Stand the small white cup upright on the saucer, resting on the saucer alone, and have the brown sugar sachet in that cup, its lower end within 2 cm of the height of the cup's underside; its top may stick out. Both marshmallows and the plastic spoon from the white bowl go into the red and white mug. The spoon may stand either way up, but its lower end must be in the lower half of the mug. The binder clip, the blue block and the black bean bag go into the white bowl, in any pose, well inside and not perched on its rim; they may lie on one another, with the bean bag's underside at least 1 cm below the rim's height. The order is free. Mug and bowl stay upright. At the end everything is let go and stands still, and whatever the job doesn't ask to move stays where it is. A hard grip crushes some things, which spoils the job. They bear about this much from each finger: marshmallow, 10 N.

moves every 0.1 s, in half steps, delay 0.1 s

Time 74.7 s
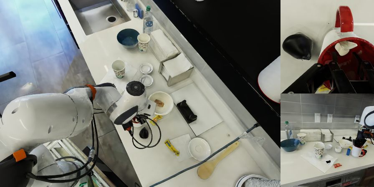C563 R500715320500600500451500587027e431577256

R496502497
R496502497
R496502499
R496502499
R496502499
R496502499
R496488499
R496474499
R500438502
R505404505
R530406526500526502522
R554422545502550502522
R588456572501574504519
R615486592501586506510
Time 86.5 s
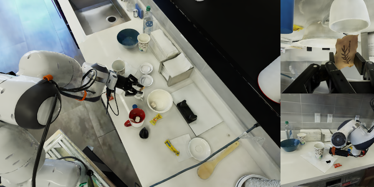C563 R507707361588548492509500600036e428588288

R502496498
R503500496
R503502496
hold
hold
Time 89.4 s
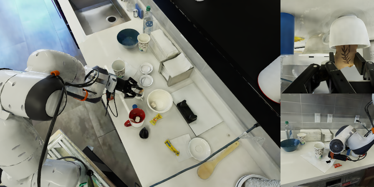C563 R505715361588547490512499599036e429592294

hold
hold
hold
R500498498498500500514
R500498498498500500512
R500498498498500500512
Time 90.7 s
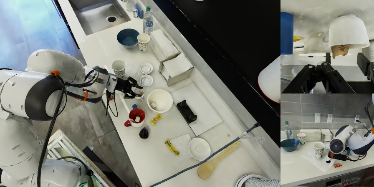C563 R506715361588547491511499599047e429592294

hold
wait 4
R492488500
R484476501
R471452501499502504500
R464430497498502508500
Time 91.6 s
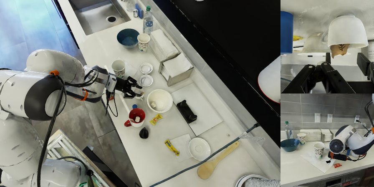C563 R505715361588547491510500599047e429591293

R482436488492496533500
R502452478485492556500
R529476467485486577492
R552488461487482585492
R561498459490480582494
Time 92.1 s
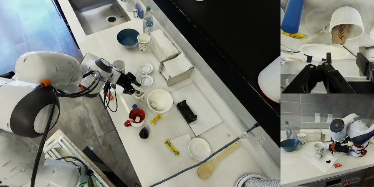C563 R504708361572568488506511599042e430585283

R549502469496482562500
R543508476497480556500
R529510487500484543500
R533512490497484548500
R529510496498486540500
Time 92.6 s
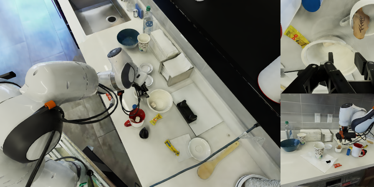C563 R514708354540591491490514598039e437583276

R544514492496482554500
R551520488493480566500
R560524483491476578500
R563524490495476577500
R557526499498478571500
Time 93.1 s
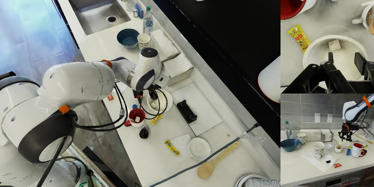C563 R521709349505599491473510596039e445587278

R543528508500482561500
R532526512502486553500
R521520516503490539500
R515514515501494529500
R509508514500498520500
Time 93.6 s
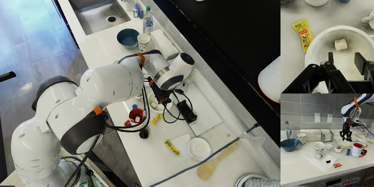C563 R529712347474596490461499592039e460597284

R502504513499500514500
R500500510500502510500
R499500506500504508500
R497500504499504506500
R498500502499504506500
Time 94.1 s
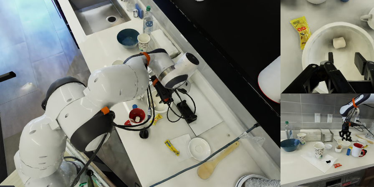C563 R530713348470595490459497591039e464601286

R498502502499504506500
hold
hold
hold
hold
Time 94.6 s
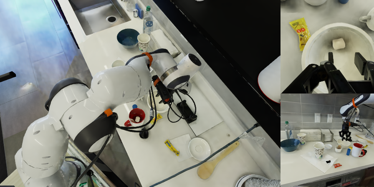C563 R530713348467594490460495591039e465602286

hold
hold
hold
hold
hold
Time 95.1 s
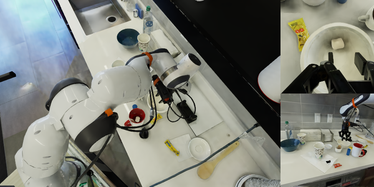C563 R530713349466594490461496592039e465602286

R497506495501502494500
R495512495504502489500
R489528494505504483500
R482540490509504477500
R474552487506502481500
R469556484505500487500
R473552482502500490500
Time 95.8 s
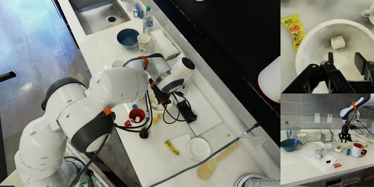C563 R529720349473596493463496593039e464601286

R478548486502500492500
R486538489501500494500
R489532494503500494500
R494526497503500494500
R496524499503500494500
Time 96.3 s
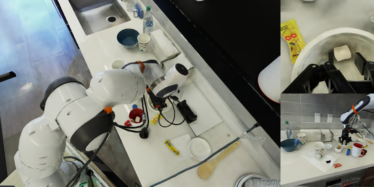C563 R525727347474596493463496593039e463601286

R496518499503500494500
R498514502503500494500
R500510502503500494500
R500508502
R500508502
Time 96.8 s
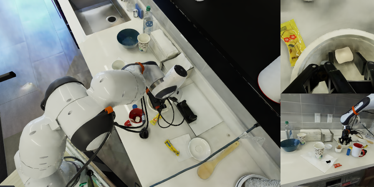C563 R525729347474596493463497593039e463601286

R500508502
R498506502
hold
hold
R498496498
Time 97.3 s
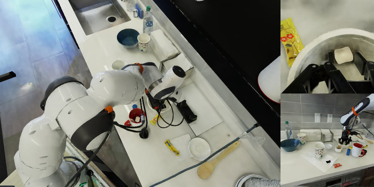C563 R525730347476597494463496593039e463601287

R498496498
R498496498
R498496498
R501496496
R501496496
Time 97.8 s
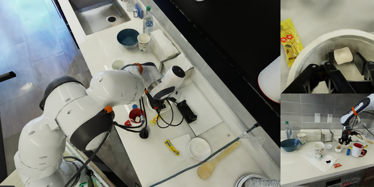C563 R524730347476597495463496593039e463600286

R500496498
R500498498
hold
hold
hold
R500500500500498500484
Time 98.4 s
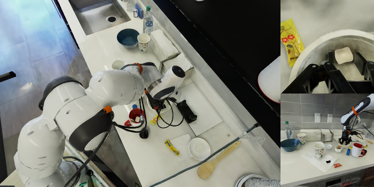C563 R525730347476597495463496593039e462600286

R500500500500498500484
R500500500500498500487
hold
hold
hold
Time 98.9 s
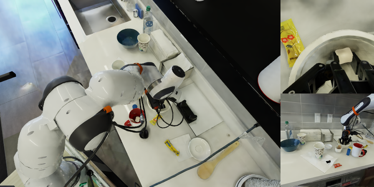C563 R524730347476597495463496593022e462600286

hold
hold
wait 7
R506484501
R508470502
R516440503
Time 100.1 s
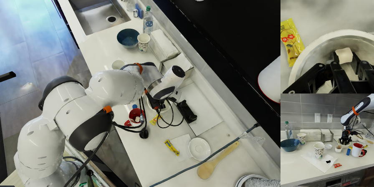C563 R525729347477597495462496593022e462600286

R520414504
R515398497500490500500
R508394491502480498500
R487394473507454495500
R467396459512434492500
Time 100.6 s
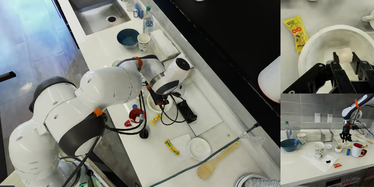C563 R527715348479598496457494590022e458595282

R441408438514416489500
R418418421515408487500
R398436405515406485500
R389452393516404483500
R394470394514410480500
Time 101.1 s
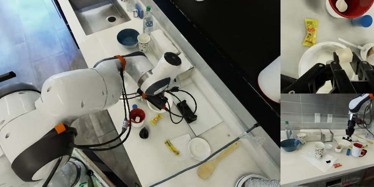C563 R518699338486599496417491555022e445584269

R403484402514418480500
R424494420512432482500
R441500436509442483500
R462502456505458487500
R477500471504470489500
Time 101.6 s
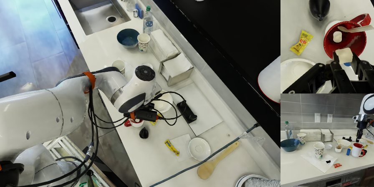C563 R502697323495600499401495511022e427577252

R490498488502482490500
R500496498502490492500
R506494503502494492500
R509494506501496494500
R509494506501496494500
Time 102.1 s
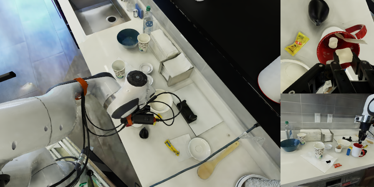C563 R498698320497600499400497502022e423576248

R509494506501498494500
R509494504
R506496501
R505498497
R505500497
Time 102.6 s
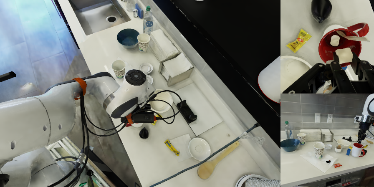C563 R499697321500600500400500500022e423576248

R503500496
hold
hold
hold
hold
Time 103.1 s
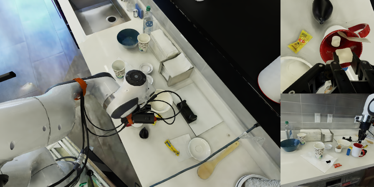C563 R500697320500600500400500500022e422576248

R500502500500508500500
R500506500500516500500
R500514500500536500500
R500520502500554500500
R498528502500572500500
R499534504500582502500
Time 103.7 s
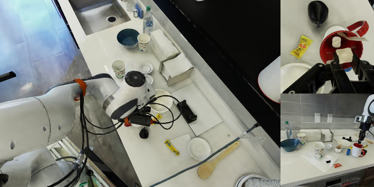C563 R500698320501600500402500519022e422576248

R499546504500582502500
R501554506500580502500
R503554507499568504500
R503552507499556504500
R505546507499538504500
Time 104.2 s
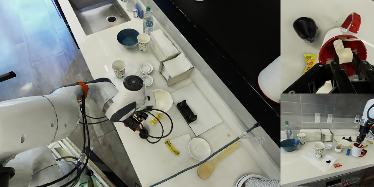C563 R499705320501600500422501562022e424576251

R505544507500526502500
R503540507500514502500
R503538507500508502500
R501534504
R503530505
